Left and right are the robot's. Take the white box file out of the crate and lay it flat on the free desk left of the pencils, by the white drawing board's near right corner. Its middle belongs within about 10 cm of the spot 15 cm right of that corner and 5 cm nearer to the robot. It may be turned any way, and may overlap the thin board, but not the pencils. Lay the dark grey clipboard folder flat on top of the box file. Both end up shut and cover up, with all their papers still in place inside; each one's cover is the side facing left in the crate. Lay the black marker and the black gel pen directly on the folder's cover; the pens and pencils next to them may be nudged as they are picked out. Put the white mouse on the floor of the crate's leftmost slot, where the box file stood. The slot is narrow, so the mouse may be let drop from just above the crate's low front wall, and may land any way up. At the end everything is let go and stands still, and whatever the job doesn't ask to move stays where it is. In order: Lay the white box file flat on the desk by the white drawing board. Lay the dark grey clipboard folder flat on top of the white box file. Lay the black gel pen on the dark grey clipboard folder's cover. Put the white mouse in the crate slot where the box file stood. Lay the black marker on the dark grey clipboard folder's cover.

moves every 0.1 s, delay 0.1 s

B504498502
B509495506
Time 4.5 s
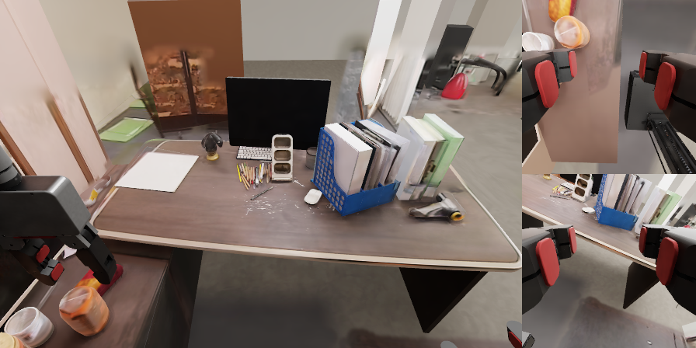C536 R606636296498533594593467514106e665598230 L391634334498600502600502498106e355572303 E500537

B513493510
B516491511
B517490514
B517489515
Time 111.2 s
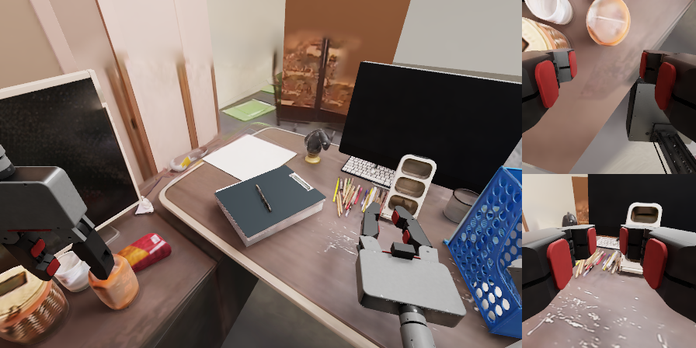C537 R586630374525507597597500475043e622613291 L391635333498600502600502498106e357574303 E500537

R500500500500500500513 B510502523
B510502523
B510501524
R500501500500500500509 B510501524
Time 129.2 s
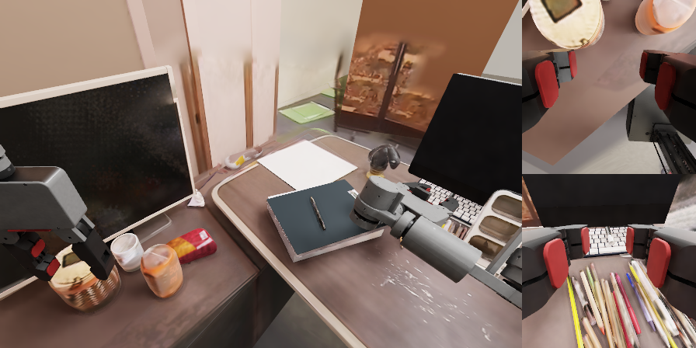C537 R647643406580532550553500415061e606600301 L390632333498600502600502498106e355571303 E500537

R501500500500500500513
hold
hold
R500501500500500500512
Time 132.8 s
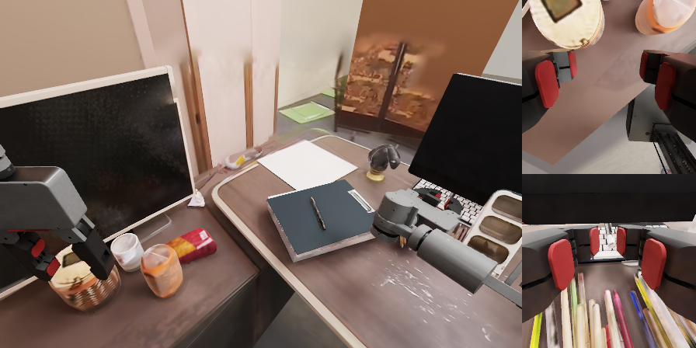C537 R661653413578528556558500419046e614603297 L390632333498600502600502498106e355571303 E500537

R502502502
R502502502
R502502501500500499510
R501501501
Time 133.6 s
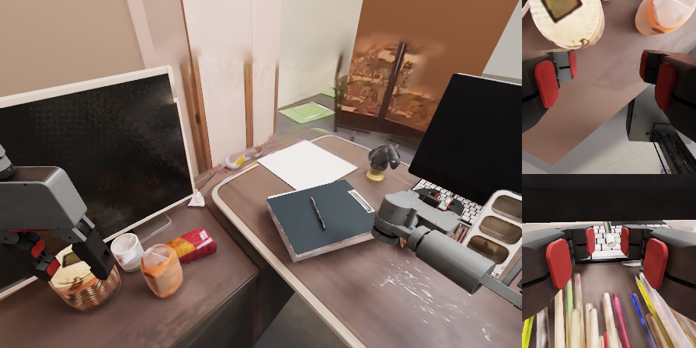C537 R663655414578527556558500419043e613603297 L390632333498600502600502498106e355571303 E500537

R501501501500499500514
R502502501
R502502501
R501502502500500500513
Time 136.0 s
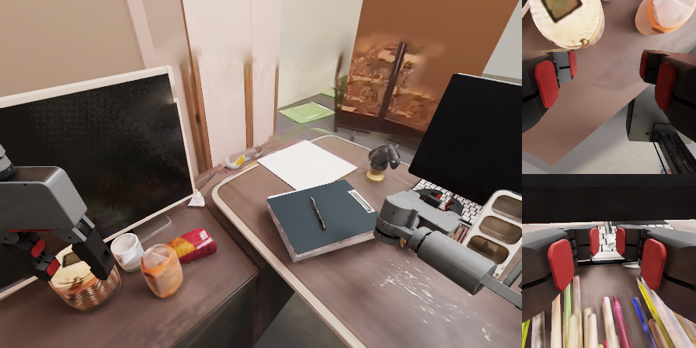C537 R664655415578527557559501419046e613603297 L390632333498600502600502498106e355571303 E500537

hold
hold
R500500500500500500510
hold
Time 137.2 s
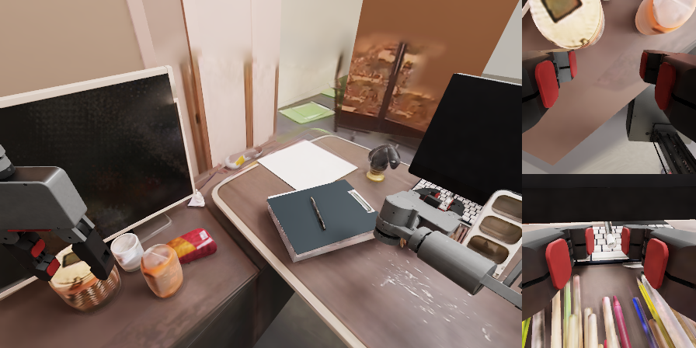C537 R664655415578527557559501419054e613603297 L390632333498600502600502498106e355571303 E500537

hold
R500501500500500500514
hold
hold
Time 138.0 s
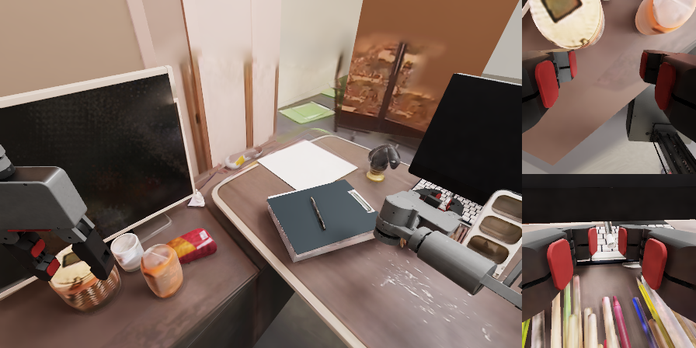C537 R664655415578527557559501419049e613603297 L390632333498600502600502498106e355571303 E500537

hold
R500500500500500500509
hold
hold
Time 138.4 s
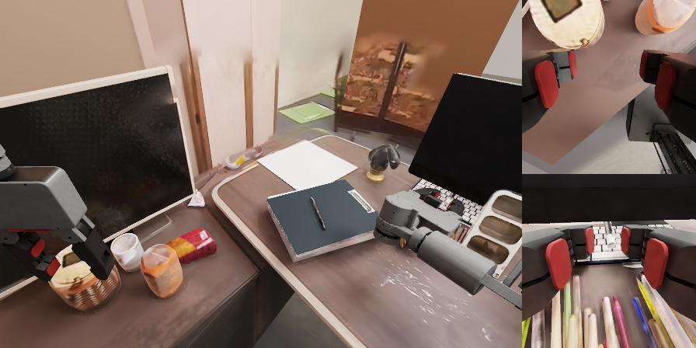C537 R664655415578527557559501419044e613603297 L390632333498600502600502498106e355571303 E500537

R500501500500500500509
hold
hold
R500500500500500500514
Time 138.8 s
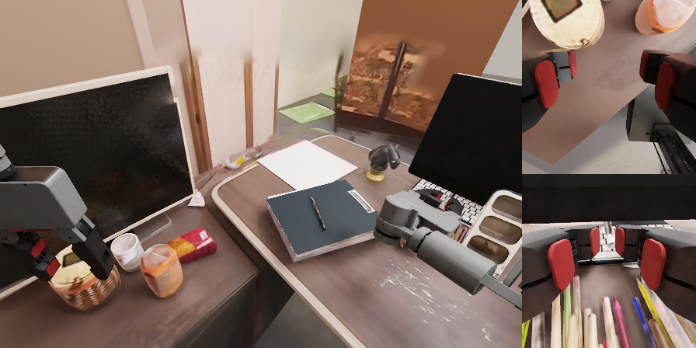C537 R664655415578527557559501419044e613603297 L390632333498600502600502498106e355571303 E500537

hold
hold
R500501500500500500513
hold
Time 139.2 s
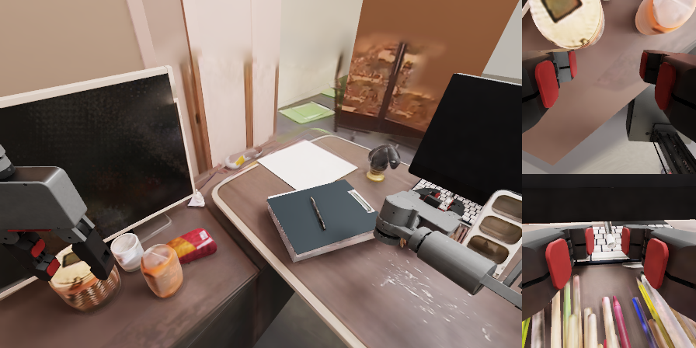C537 R664655415578527557559501419050e613603297 L390632333498600502600502498106e355571303 E500537

hold
R500500501500500500512
hold
hold
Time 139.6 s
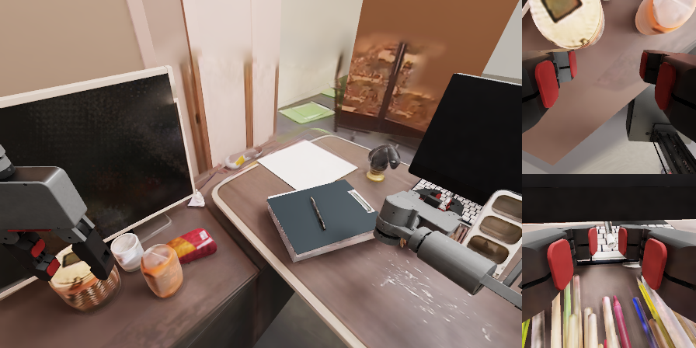C537 R664655415578527557559501419045e613603297 L390632333498600502600502498106e355571303 E500537

R500501500500500500507
hold
R500500500500500500509
hold
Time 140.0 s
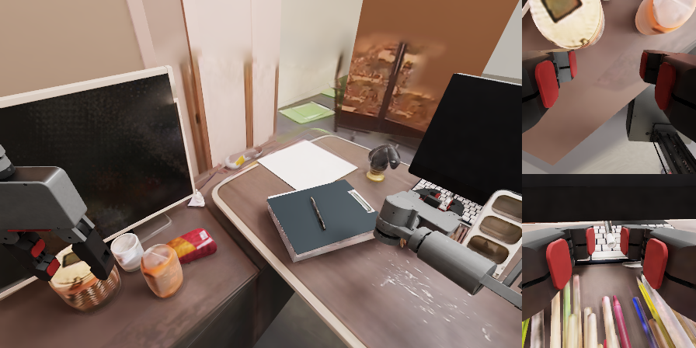C537 R665655415578527557559501419052e613603297 L390632333498600502600502498106e355571303 E500537

hold
R500501500500500500509
hold
hold
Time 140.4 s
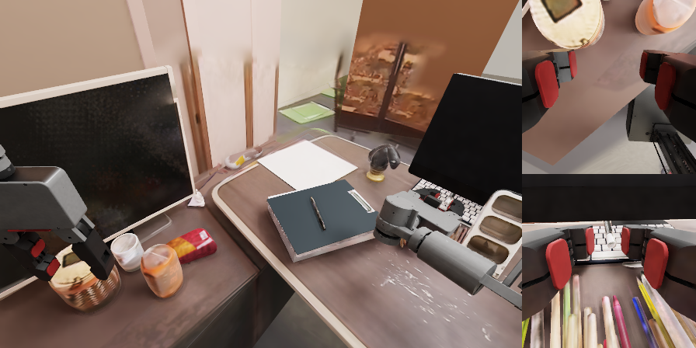C537 R665655415578527557559501419044e613603297 L390632333498600502600502498106e355571303 E500537

R500500500500500500511
hold
hold
R500501500500500500514
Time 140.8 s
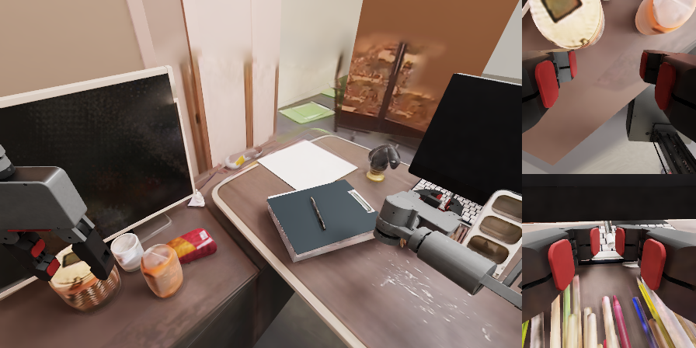C537 R665655415578527557559501419045e613603297 L390632333498600502600502498106e355571303 E500537

hold
hold
R500500500500500500513
hold
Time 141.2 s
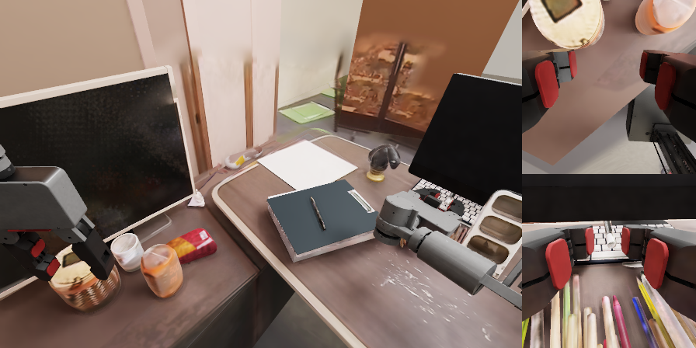C537 R665655415578527557559501419049e613603297 L390632333498600502600502498106e355571303 E500537

hold
R500501500500500500507
hold
R501502501500500500518
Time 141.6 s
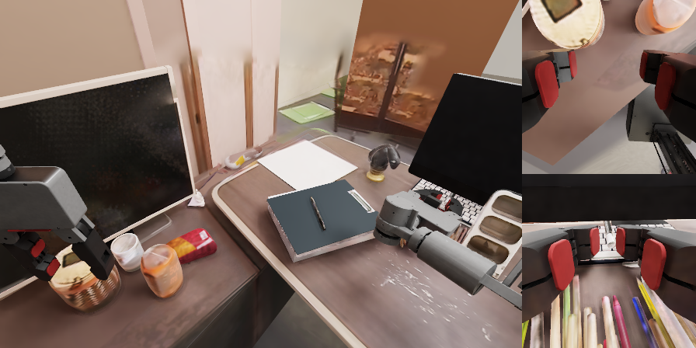C537 R665655415578527557559501419045e613603297 L390632333498600502600502498106e355571303 E500537

R503504501500501499509
R503505501501501499508
R502505503501501499519
R505504504
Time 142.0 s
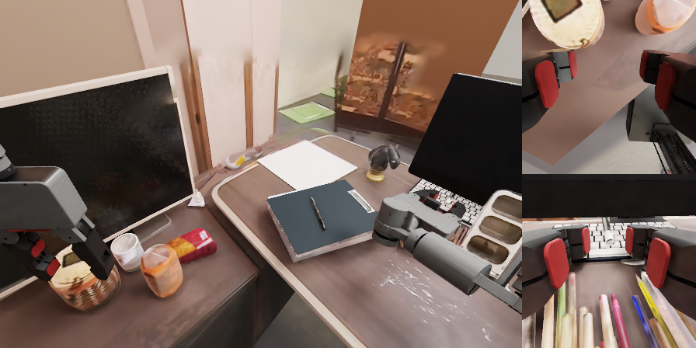C537 R666658415579526556557500418059e611603298 L390632333498600502600502498106e355571303 E500537

R506502506500500500513
R508502506
R508502506
R506501505
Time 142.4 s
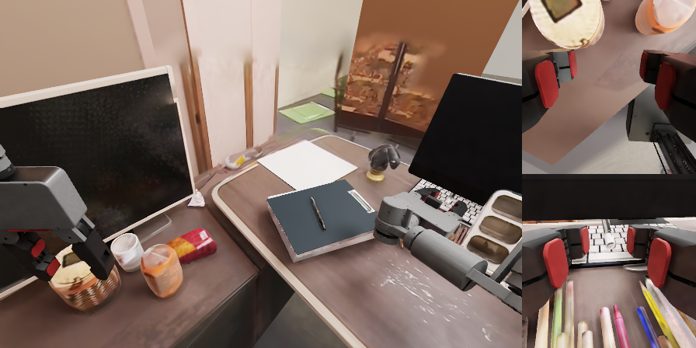C537 R669658418579525556557501418067e608602299 L390632333498600502600502498106e355571303 E500537

R505500504
R505501504500500500510
R506501504
R504501503500500500510
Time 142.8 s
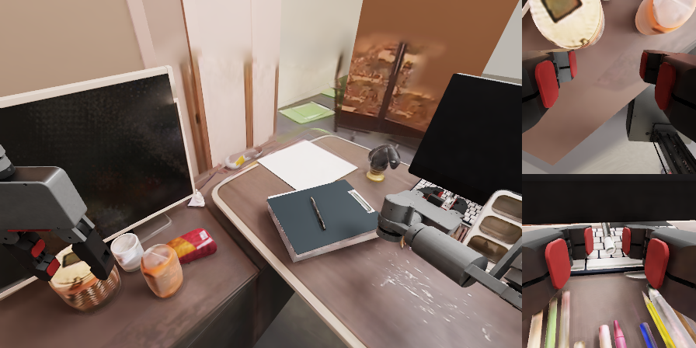C537 R671657419579525555557501418062e607601300 L390632333498600502600502498106e355571303 E500537

R504501503
R504501503
R504501503
R505500502
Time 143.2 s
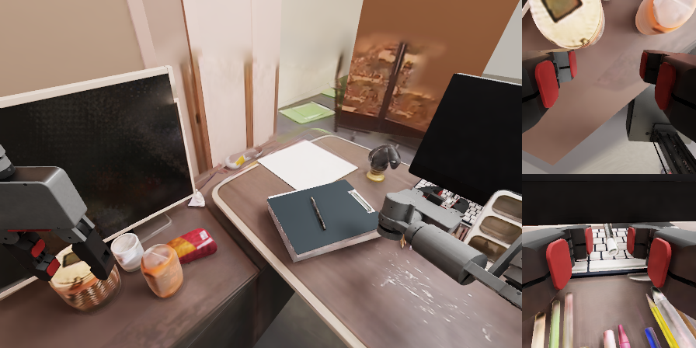C537 R671657421579525556558501418066e607600300 L390632333498600502600502498106e355571303 E500537

R503501501
R503501501
R502500501
R502500501
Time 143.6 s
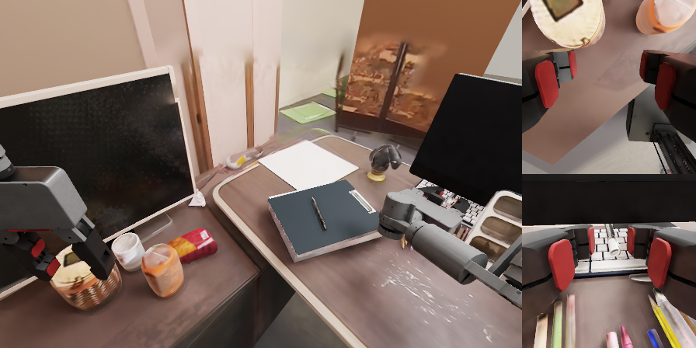C537 R672657421579526556558501418066e607600301 L390632333498600502600502498106e355571303 E500537

R501500500
R503500500
R503501501
R503501501
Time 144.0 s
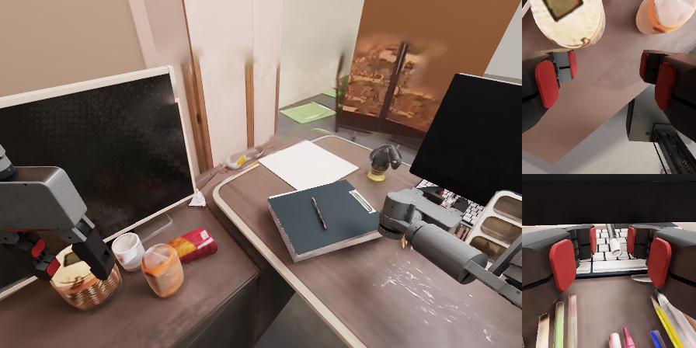C537 R672657421579526556558501418064e607600301 L390632333498600502600502498106e355571303 E500537

R503501501
R504501501
R504501501
R504501502
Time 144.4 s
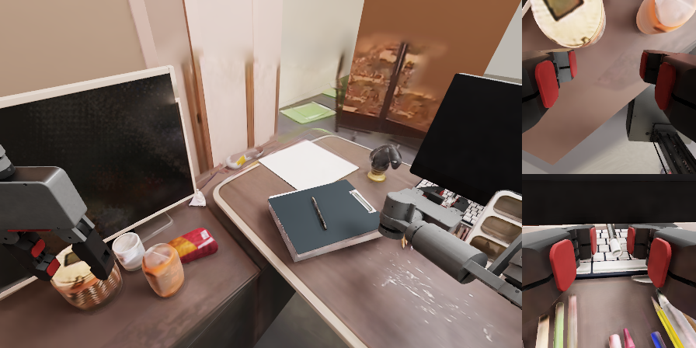C537 R672657422579526556558500419064e607600301 L390632333498600502600502498106e355571303 E500537

R505501501
R500500500 B500500500
R500500500
R496499495
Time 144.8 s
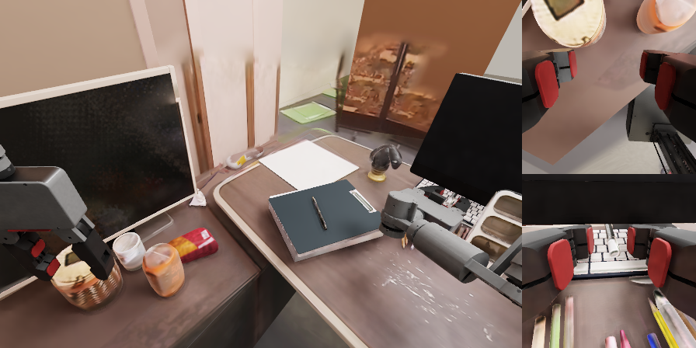C537 R673657421579526556558500418066e607600301 L390632333498600502600502498106e355571303 E500537

R494499495
R496500494
R495501497
R499500499500500500514
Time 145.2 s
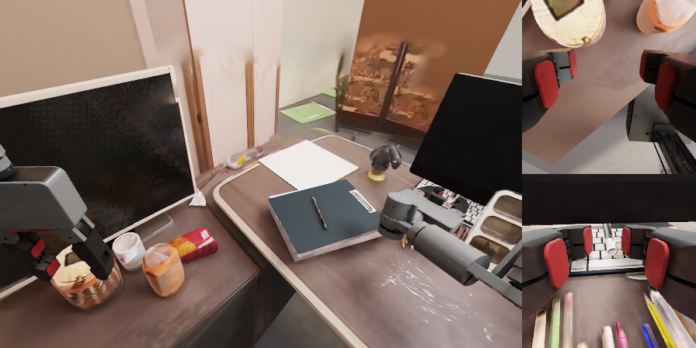C537 R672657420579526555557501418062e608601300 L390632333498600502600502498106e355571303 E500537

hold
hold
R500501500500500500508
hold
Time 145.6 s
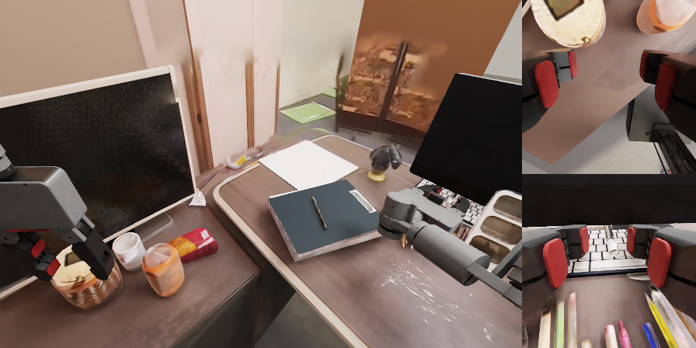C537 R671656420579526556557501418063e609601300 L390632333498600502600502498106e355571303 E500537

R500501500500500500509
hold
hold
R500500500500500500512
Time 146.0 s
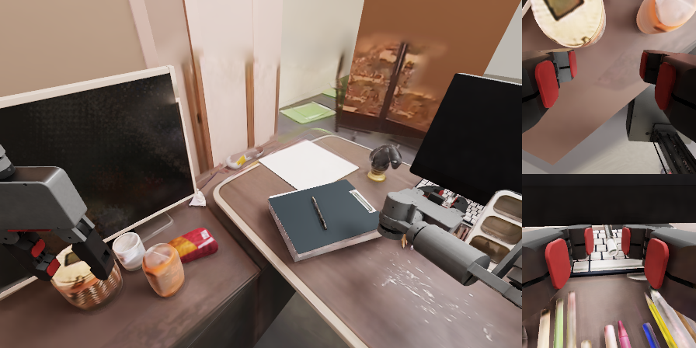C537 R671656420579526555557501418062e609601300 L390632333498600502600502498106e355571303 E500537

hold
hold
R500501499500500500507
hold
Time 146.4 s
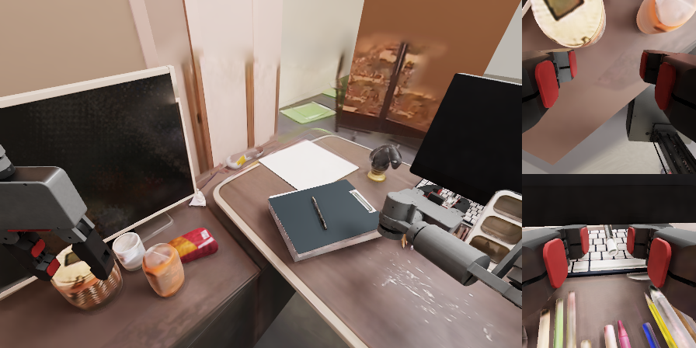C537 R671656420579525555557501418064e608601300 L390632333498600502600502498106e355571303 E500537

R500500501500500500506
R500500500500500500505
hold
R500501500500500500508
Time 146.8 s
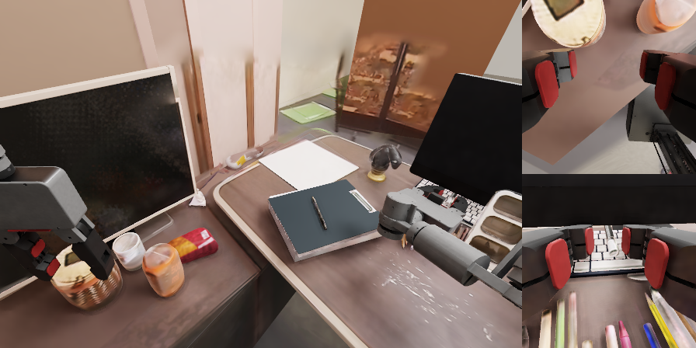C537 R671656420579525556557501418062e609601300 L390632333498600502600502498106e355571303 E500537

hold
hold
R500500500500500500514
hold
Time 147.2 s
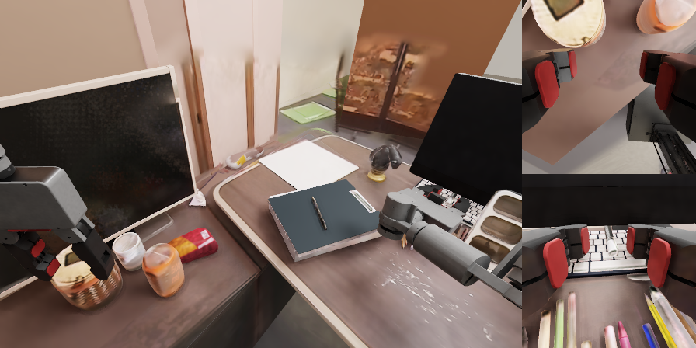C537 R671656420579525556557501418066e609601300 L390632333498600502600502498106e355571303 E500537

hold
R500501500500500500508
hold
R500500500500500500506
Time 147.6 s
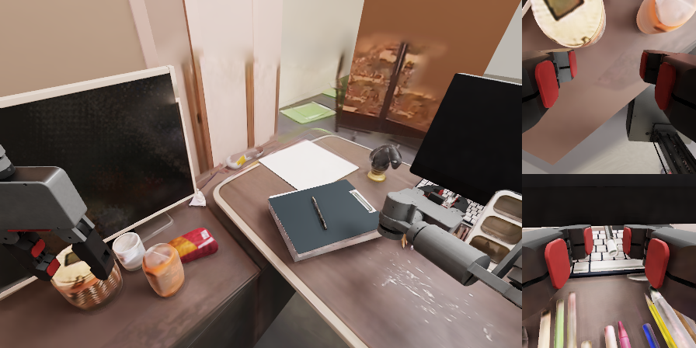C537 R671656420579525556557501418062e609601300 L390632333498600502600502498106e355571303 E500537

hold
hold
R500501500500500500510
hold
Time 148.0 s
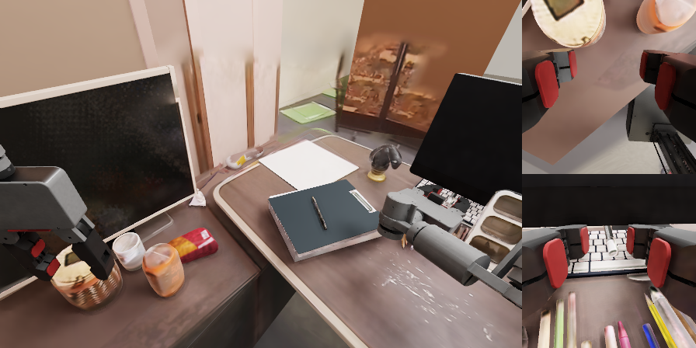C537 R671656420579525556557501418069e609601300 L390632333498600502600502498106e355571303 E500537

hold
R500500500500500500513
hold
hold
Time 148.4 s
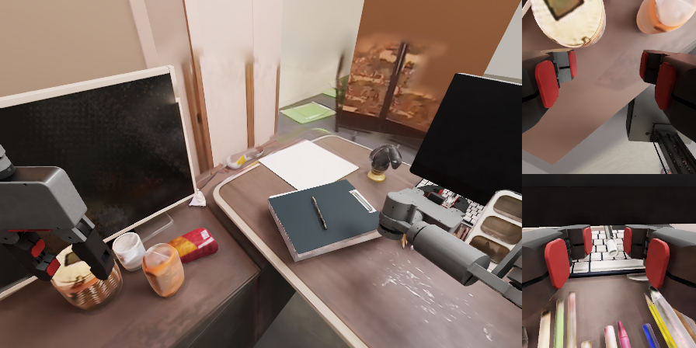C537 R671656420579525556557501418063e609601300 L390632333498600502600502498106e355571303 E500537

hold
hold
R500501500500500500509
hold
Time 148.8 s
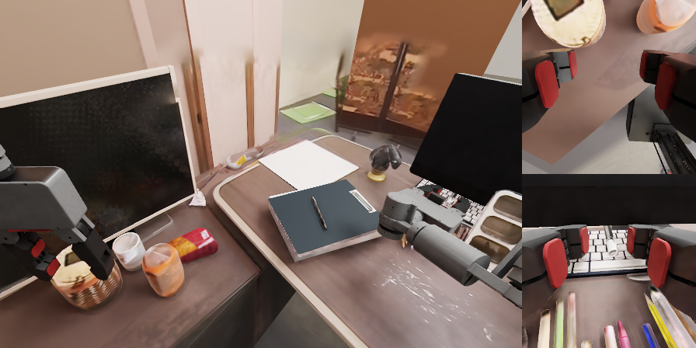C537 R671656420579525556557501418070e609601300 L390632333498600502600502498106e355571303 E500537

hold
R500500500500500500512
hold
hold
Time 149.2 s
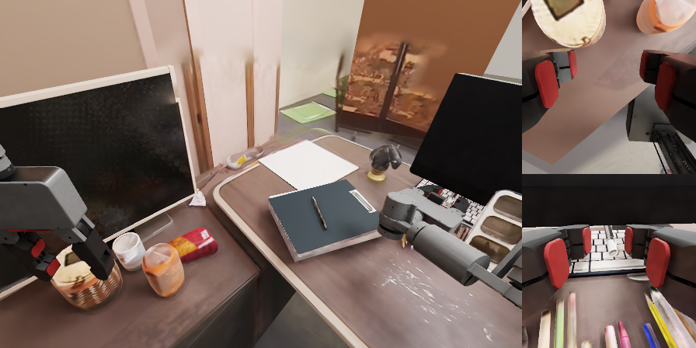C537 R671656420579525556557501418061e609601300 L390632333498600502600502498106e355571303 E500537

R500501500500500500511
hold
R500500500500500500509
hold
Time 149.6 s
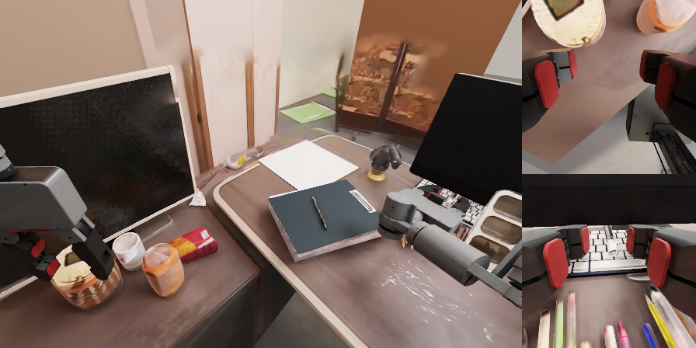C537 R671656420579525556557501418069e609601300 L390632333498600502600502498106e355571303 E500537

hold
R500501500500500500512
hold
hold
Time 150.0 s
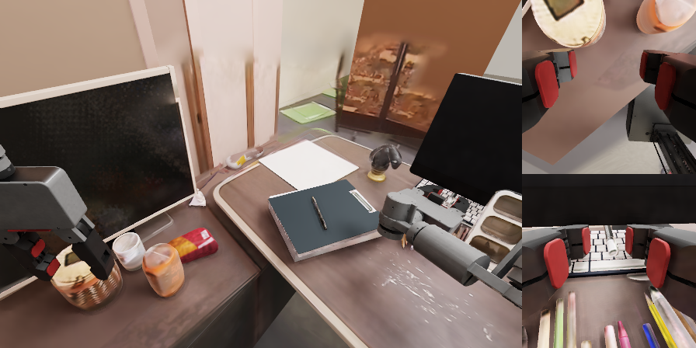C537 R671656420579525556557501418062e609601300 L390632333498600502600502498106e355571303 E500537

R500500500500500500510
hold
R500501500500500500505
R500501500500500500507
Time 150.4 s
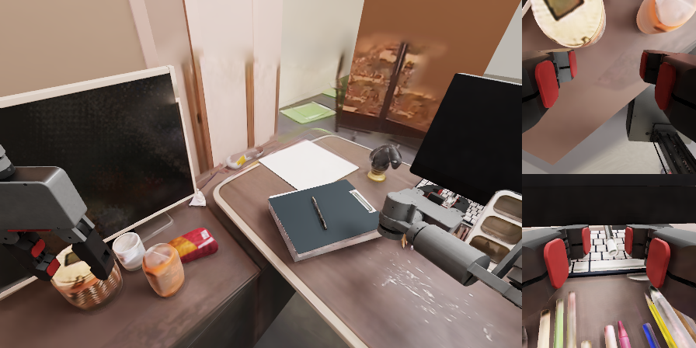C537 R671656420579525556557501418068e609601300 L390632333498600502600502498106e355571303 E500537

hold
R500500500500500500509
hold
hold
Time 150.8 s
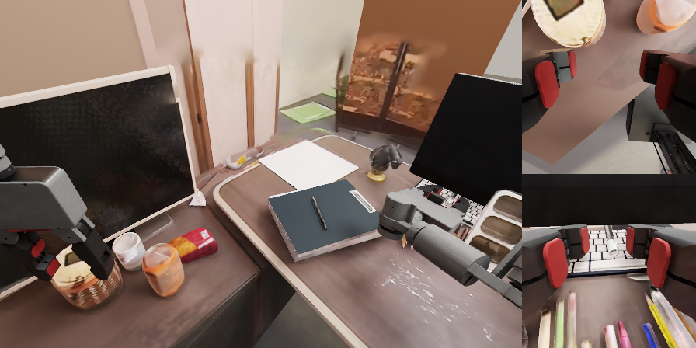C537 R671656420579525556557501418061e609601300 L390632333498600502600502498106e355571303 E500537

R500500500500500500513
R500497499500500500490
R500493498
R501491497499500500513
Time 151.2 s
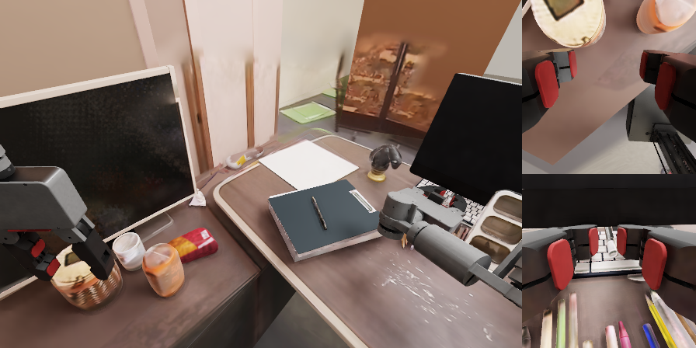C537 R671655420579525556557501418052e610601300 L390632333498600502600502498106e355571303 E500537

R501491497499500500489
R501495498
R502498499500500500483
R501500499500500500473
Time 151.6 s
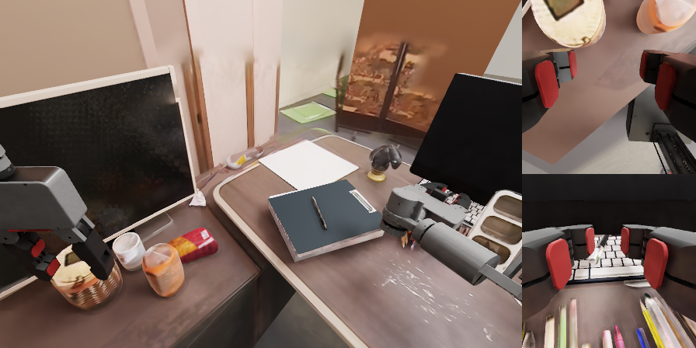C537 R671652419579526556557501418032e613600299 L390632333498600502600502498106e355571303 E500537

R501500499
R501500499500500500486
R502499499500500500485
R503500501500500500496
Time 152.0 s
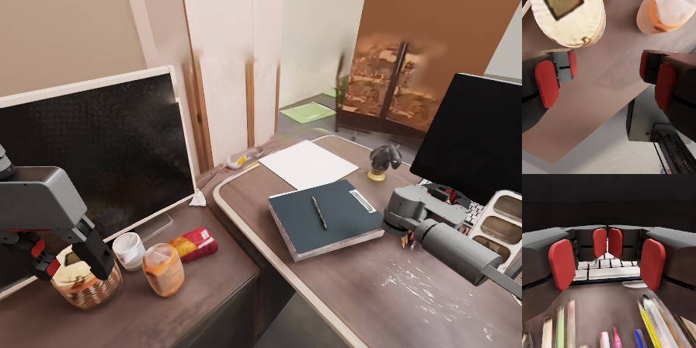C537 R672651419579526556557501418003e614601299 L390632333498600502600502498106e355571303 E500537

R504501502
R505501503
R506501505
R505502504
